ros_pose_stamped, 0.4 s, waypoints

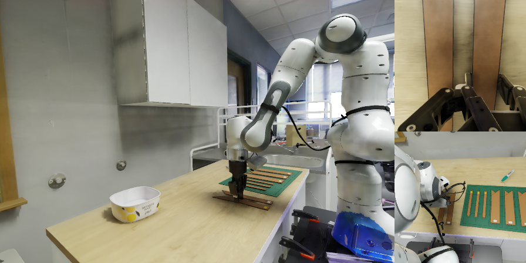R 391 66 15, -1 1 -100, -2 100 1, 33. Camera 49 797 362, 60 -80 -7, -80 -60 -4
pose: {position: {x: 0.3913, y: 0.0661, z: 0.0148}, orientation: {x: 0.008, y: -1.000, z: -0.003, w: 0.006}}
gripper: {position: 0.0333}

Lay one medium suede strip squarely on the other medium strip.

pose: {position: {x: 0.3815, y: 0.0622, z: 0.1089}, orientation: {x: 0.005, y: -1.000, z: -0.002, w: -0.002}}
gripper: {position: 0.0003}
